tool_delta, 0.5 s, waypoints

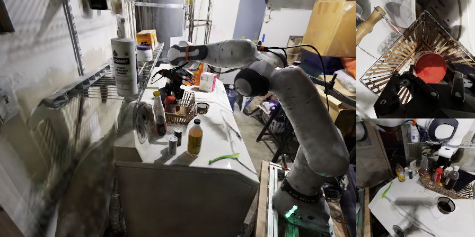R -15 498 999, -19 97 -17, -67 0 75, 71. Camera 621, 3 53 85, 100 -6 0

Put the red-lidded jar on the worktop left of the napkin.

R530499400501501501460
